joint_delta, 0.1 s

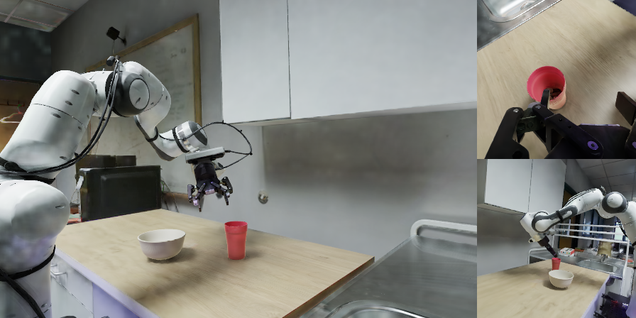R joints 11 27 10 -89 -34 79 -22, 547 43 155, -33 -63 -70, -78 60 -18, 87. Camera -137 -697 341, 74 68 -3, 68 -74 -2

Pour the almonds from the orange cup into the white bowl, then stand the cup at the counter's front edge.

R544628496637405433367500
